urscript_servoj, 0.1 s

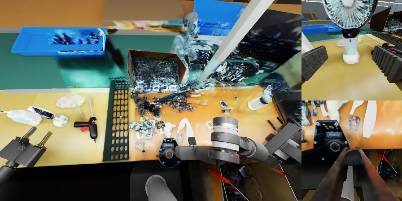R joints -46 91 32 -106 40 125 78, 318 -84 143, 5 -4 -100, -4 -100 3, 11. L joints -83 -90 39 -109 -75 74 70, 439 614 90, 91 -33 -26, -34 -94 0, 76. Camera 323 120 735, 38 -7 -92, -5 -100 6
servoj([-0.8101, 1.5872, 0.5562, -1.8438, 0.6936, 2.1796, 1.3550]) # right
rq_move(221) # right
servoj([-1.4463, -1.5692, 0.6843, -1.8948, -1.3141, 1.2944, 1.2301]) # left
rq_move(14) # left

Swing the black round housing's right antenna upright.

servoj([-0.8110, 1.6072, 0.4463, -1.9480, 0.5837, 2.1896, 1.4316]) # right
rq_move(255) # right
servoj([-1.4512, -1.5686, 0.6899, -1.8939, -1.3056, 1.2914, 1.2279]) # left
rq_move(13) # left
